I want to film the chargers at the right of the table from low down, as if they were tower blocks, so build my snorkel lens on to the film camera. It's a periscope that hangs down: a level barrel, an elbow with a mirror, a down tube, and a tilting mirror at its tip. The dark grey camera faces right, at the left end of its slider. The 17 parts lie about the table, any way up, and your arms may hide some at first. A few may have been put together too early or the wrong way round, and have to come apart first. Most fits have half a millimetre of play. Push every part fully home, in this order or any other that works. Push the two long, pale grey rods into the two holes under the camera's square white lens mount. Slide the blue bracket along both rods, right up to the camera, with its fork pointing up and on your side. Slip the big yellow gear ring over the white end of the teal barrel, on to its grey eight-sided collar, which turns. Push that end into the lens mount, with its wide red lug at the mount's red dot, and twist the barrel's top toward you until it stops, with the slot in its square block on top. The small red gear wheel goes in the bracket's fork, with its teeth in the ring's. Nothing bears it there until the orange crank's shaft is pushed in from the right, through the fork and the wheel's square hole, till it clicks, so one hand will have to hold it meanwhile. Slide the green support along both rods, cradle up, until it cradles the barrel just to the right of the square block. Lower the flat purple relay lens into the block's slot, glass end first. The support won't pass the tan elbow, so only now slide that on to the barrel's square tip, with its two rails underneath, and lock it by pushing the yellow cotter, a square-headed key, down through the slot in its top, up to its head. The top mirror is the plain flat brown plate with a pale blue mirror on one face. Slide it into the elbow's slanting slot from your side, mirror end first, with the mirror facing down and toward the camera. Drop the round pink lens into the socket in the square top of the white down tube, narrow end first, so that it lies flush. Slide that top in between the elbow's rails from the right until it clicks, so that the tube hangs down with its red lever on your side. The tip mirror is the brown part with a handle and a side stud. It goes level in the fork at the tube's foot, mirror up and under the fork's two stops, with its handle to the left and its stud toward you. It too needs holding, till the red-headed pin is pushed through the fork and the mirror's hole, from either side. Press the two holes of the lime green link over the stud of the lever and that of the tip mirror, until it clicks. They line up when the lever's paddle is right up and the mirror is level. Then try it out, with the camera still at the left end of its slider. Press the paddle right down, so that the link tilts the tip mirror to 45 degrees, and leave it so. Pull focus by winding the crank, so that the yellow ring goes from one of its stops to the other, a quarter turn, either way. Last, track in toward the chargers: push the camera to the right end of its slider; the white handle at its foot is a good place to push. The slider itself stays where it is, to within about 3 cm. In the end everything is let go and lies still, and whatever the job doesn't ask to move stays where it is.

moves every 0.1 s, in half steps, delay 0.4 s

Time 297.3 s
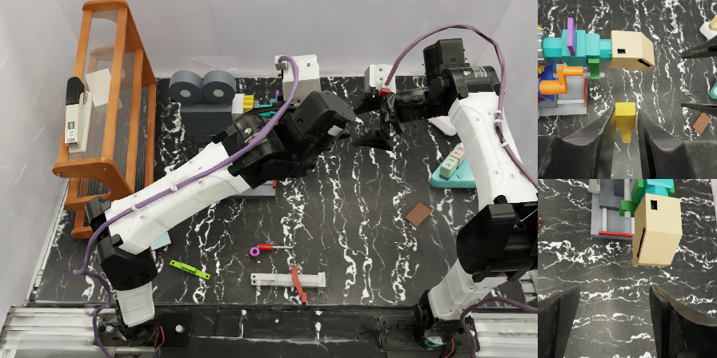C559 R536663379412544516505474596067 L513648371512541590599485494018

R523530503498500484500 L488452550534490498490
R527530509494504487500 L485458542530490499490
R527528509492506487500 L484464538526492499490
R525528509491506489500 L484470534524492499490
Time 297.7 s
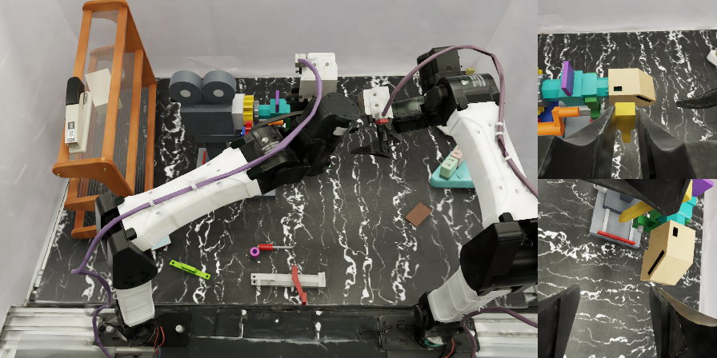C559 R533663374412547511489458590067 L516647380508525597600495493018

R521524508491504491500 L483476532522492500490
R517522508493504493500 L483480532520492500490
R513518509494504497500 L485482526516494498490
R506510503 L487486528516494498490
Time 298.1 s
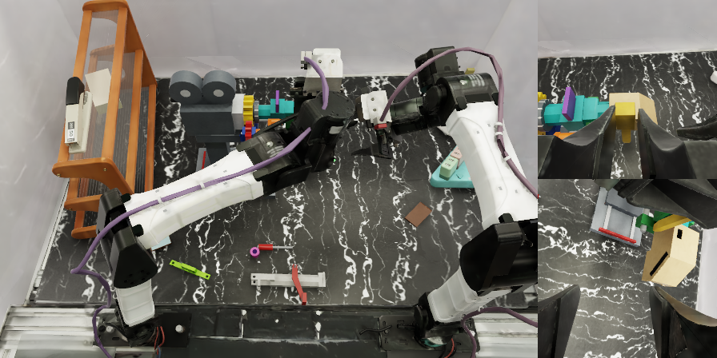C559 R533663374414549511486457589067 L517644385507513599600498494018

L489494527514494500490
L491500525512494503490
L490502521508496501490
L492506517506496501490
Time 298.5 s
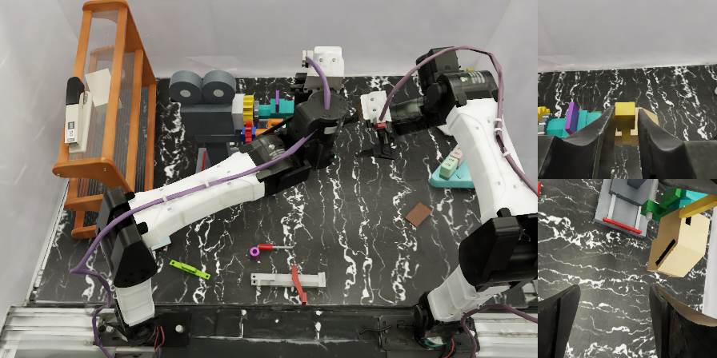C559 R535666374416553511486460590067 L516642388505506600600499495018

L489506513
L489506513
L489508513
L491506511
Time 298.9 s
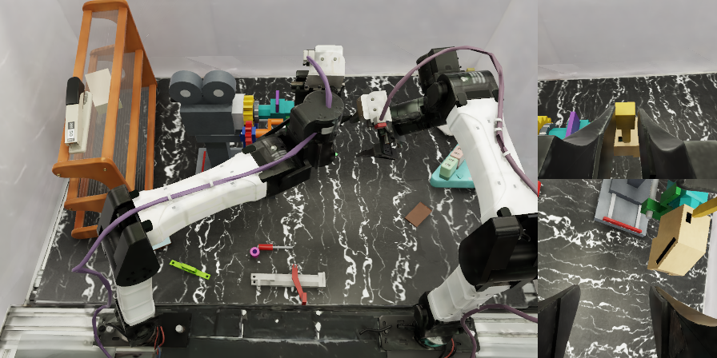C559 R536666374416553511487460591067 L516641390504501600600500496018

L495502507
hold
hold
hold
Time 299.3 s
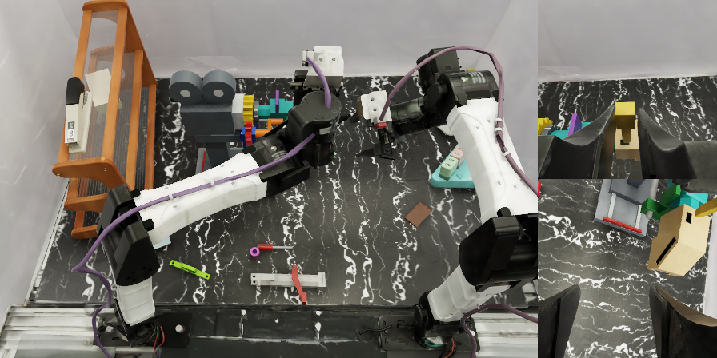C559 R536666374416553511487460591067 L515641391503500600600500497018

hold
hold
L502508498
L502514500498500502490
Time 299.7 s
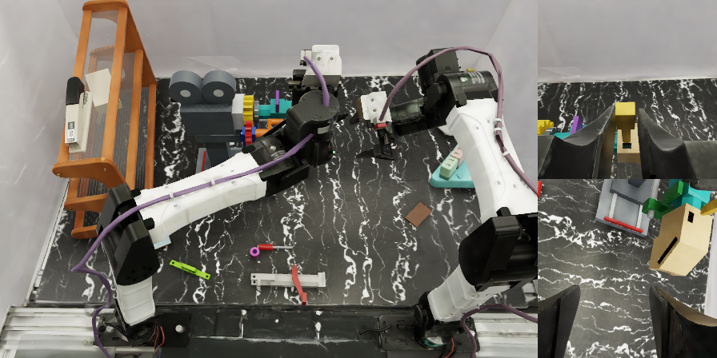C559 R536666374416553511487460591067 L515641392502499600600500498018

L504518500498498504490
L504518500
L504514498
L504510498
L504502498
L502498498
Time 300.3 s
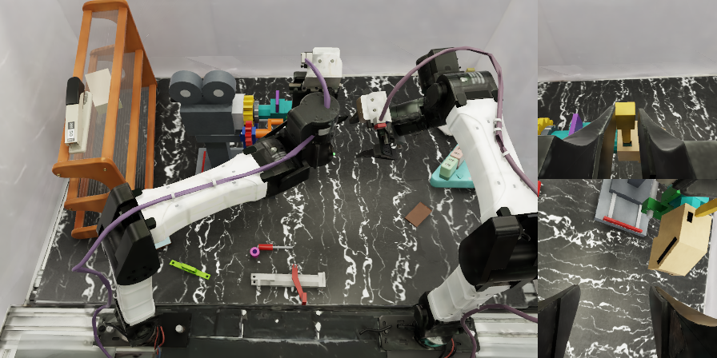C559 R536666375416553511487460591067 L515643392502500600600501498018

L502498498
L504498498
hold
L504500498500500502490
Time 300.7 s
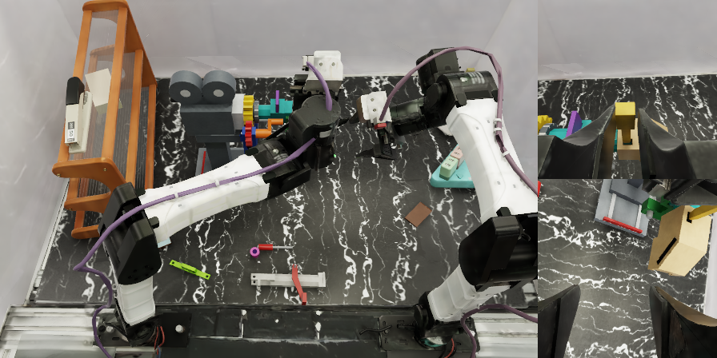C559 R536666375416553511487460591067 L515645392501500600600502499018

L506500497
L506498495
L504496496
L504494496
L504494496
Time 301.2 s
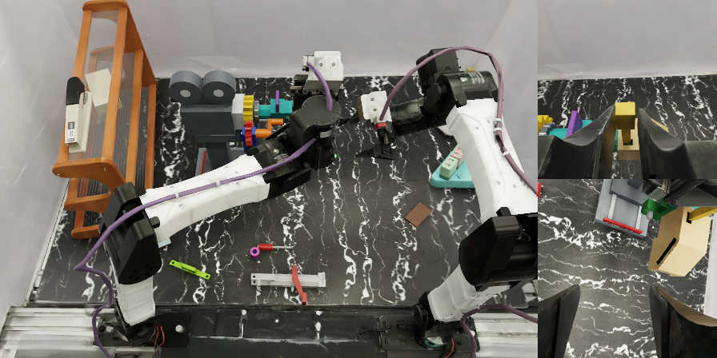C559 R535666374416553511487460591067 L515645392501500600600502499018

L504494496
L504494496
L504494496
L504494498
L502494498
L500494500
L500494500
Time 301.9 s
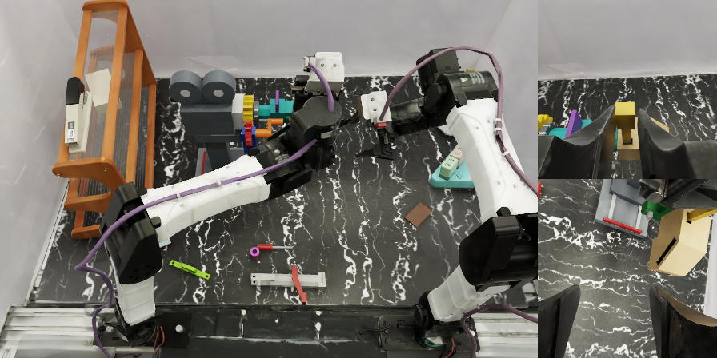C559 R535666374416553511487460591067 L515646392501500600600503499018

L500494500
L500494500
L500494500
L500494500
L500496500
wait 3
L500504500
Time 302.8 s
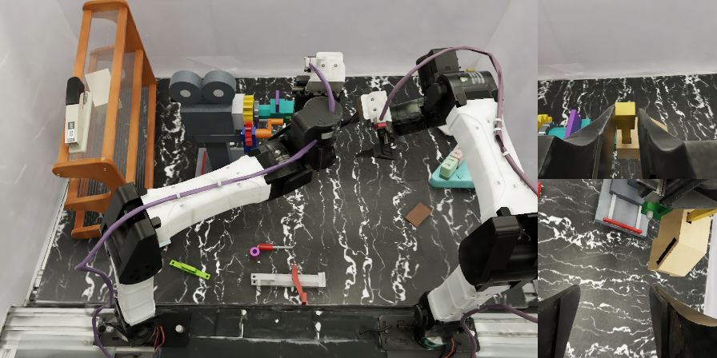C559 R536666374416553511487460591067 L515645392501500600600503499018

L500508500498500502490
L500510500
L502514502
L502516502
L502518502498500504490
L500524502
L500530502
L500536502498502502490
L500540502
L498544502
L498540502496500504490
L498542502496500504490
L498542500497500506490
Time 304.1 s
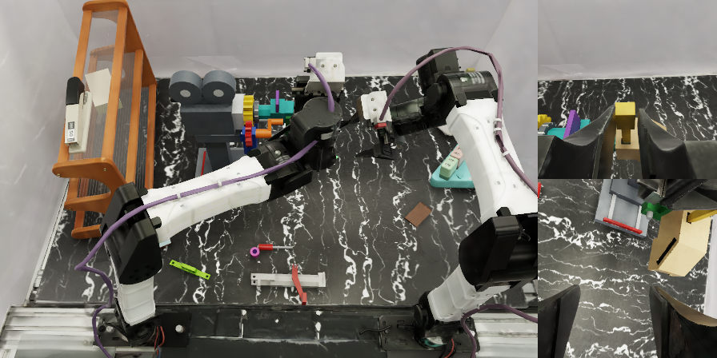C559 R536666374416553511487460591067 L515646392501500600600503499018

L496546502495500507490
L496546502495500507490
L498548502495500507490
L498550502495500507490
